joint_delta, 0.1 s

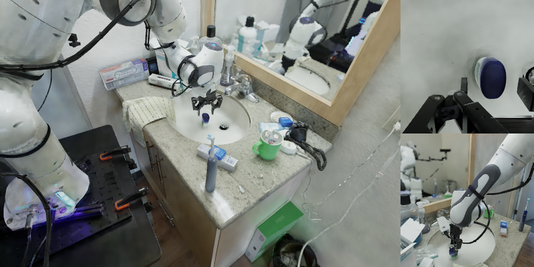R joints 8 45 7 -107 4 154 118, 614 179 -57, 2 12 -99, 95 -32 -2, 65. Camera 170 -516 606, 37 61 -70, 87 -50 2

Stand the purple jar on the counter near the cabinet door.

R501537498521498519497499
